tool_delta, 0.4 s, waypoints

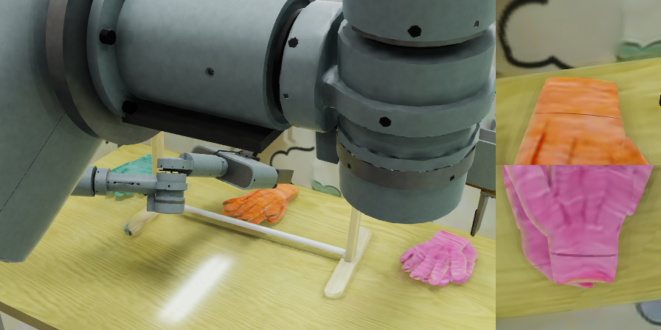R 362 572 858, 1 100 1, -78 0 62, 88. L 49 590 1066, 58 42 70, 77 0 -64, 82. Camera 671, 0 48 88, 100 0 0

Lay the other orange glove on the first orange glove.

R500503501501500501499 L501501481502505499505
